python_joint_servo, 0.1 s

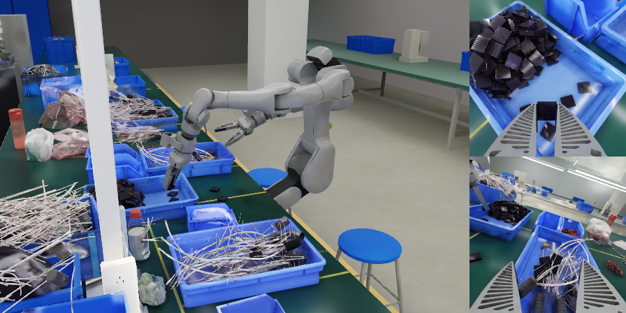R joints -155 7 5 -166 -21 -24 16, 359 -271 172, 92 -4 -39, 9 -95 30, 118. L joints -1 24 87 -57 -60 62 -29, 700 78 114, 28 -29 -91, -72 -69 0, 36. Camera 1009 1682 821, -33 -88 -34, -94 35 0
right.servo_j([-2.710, 0.115, 0.092, -2.902, -0.363, -0.423, 0.276])
right.gripper.move(0.118)
left.servo_j([-0.025, 0.412, 1.519, -0.986, -1.041, 1.078, -0.506])
left.gripper.move(0.036)

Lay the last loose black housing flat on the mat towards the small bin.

left.servo_j([-0.011, 0.474, 1.479, -1.096, -1.071, 1.122, -0.441])
left.gripper.move(0.029)
